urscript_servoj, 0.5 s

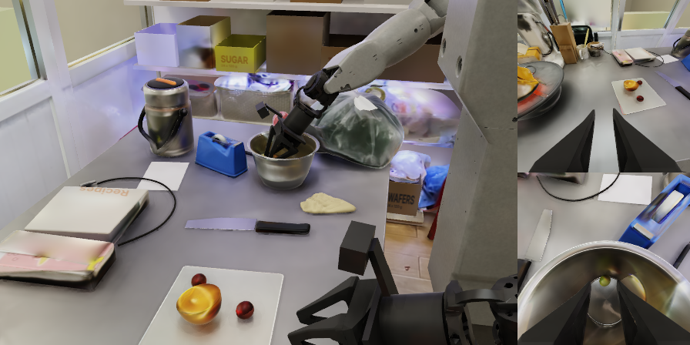R joints -3 -55 45 107 -66 -27 -26, 462 -237 72, 57 20 -80, 26 -96 -5, 39. L joints -53 28 27 -120 30 9 20, 336 432 216, 89 -22 -41, -25 -97 0, 27. Camera 329 766 580, 14 -87 -48, -99 -16 -1
servoj([-0.0524, -0.9611, 0.7825, 1.8675, -1.1550, -0.4698, -0.4563]) # right
rq_move(145) # right
servoj([-0.9271, 0.4859, 0.4723, -2.0981, 0.5308, 0.1551, 0.3515]) # left
rq_move(177) # left

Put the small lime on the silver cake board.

servoj([-0.0729, -0.9230, 0.8579, 1.7534, -1.0000, -0.3758, -0.3593]) # right
rq_move(148) # right
rq_move(176) # left
